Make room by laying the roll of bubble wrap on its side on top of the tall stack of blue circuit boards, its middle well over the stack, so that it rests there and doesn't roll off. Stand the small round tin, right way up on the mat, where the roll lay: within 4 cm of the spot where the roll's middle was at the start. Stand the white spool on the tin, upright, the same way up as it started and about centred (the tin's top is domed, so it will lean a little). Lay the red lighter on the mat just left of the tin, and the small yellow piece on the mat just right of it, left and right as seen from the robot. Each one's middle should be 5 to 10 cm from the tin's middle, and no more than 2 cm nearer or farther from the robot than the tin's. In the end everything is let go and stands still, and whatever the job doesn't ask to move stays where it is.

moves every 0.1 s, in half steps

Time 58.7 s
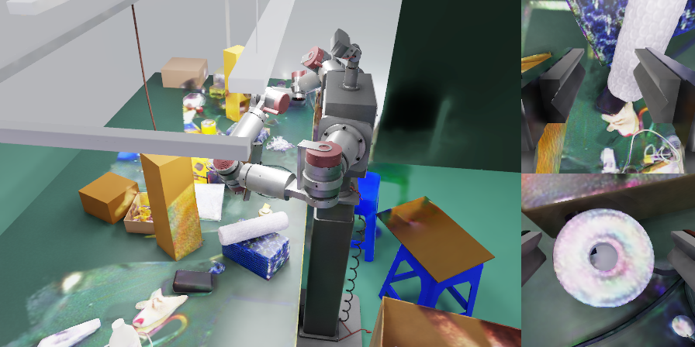C534 R478775666480586453408499538082e547714741 L482723541484596478557491419036e474671512

R500518500
R502508500500500498462
R502502500500500498462
R500500500500500500472
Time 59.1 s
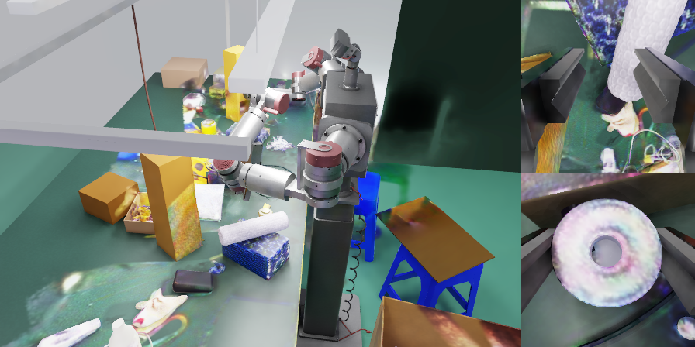C534 R478777666481586453408500538064e548715740 L482723541484596478557491419036e474671512

R500500500500498500481
R500502500500498500481
R500500500500500500481
R507494507
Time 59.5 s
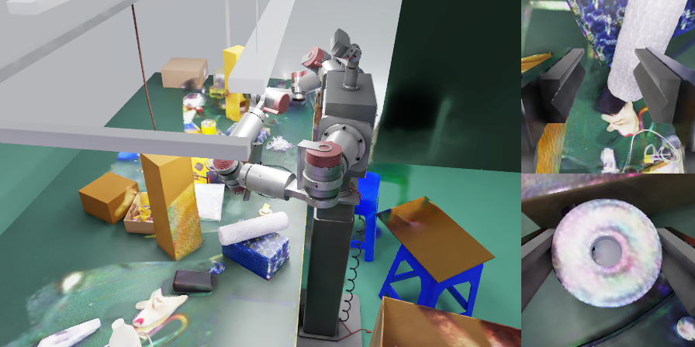C534 R478777666481586453407500538064e548715740 L482723541484596478557491419036e474671512

R510488517
R511486523
R514486524
R513488522
